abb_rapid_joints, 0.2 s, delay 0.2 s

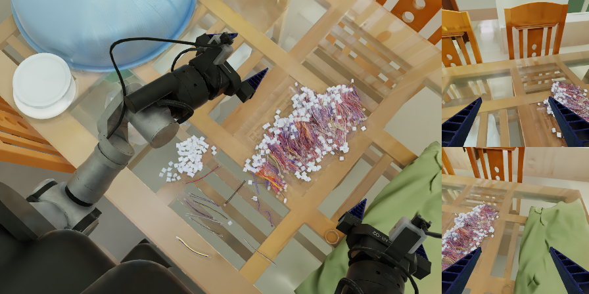R joints -11 -8 -6 -139 -14 86 -93, 446 -216 230, 83 13 -55, 17 -99 2, 103. L joints -9 9 5 -114 17 41 100, 537 216 205, 95 -15 -27, -16 -99 -3, 103. Camera 200 -2 996, 17 15 -97, 67 -74 0
T_ROB_R: MoveAbsJ [-11.2,-8.1,-6.0,-139.1,-14.2,85.8,-92.8], vmax, fine, tool0;
T_ROB_R: g_MoveTo 103.4;
T_ROB_L: MoveAbsJ [-9.2,8.6,4.7,-113.8,17.3,41.4,99.6], vmax, fine, tool0;
T_ROB_L: g_MoveTo 103.4;

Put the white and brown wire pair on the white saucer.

T_ROB_L: MoveAbsJ [-6.8,12.0,1.2,-118.8,20.0,47.6,101.6], vmax, fine, tool0;
T_ROB_L: g_MoveTo 47.0;
